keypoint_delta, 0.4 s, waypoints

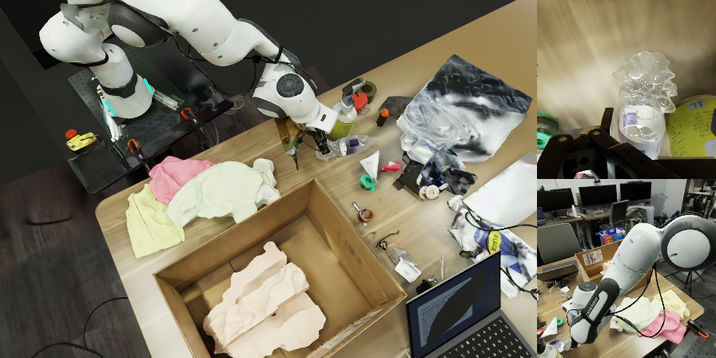R 190 975 648, 39 91 11, -24 -2 97, 82. Camera 1059, 0 89 46, 100 0 0

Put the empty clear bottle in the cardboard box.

R524548501502497501504501492
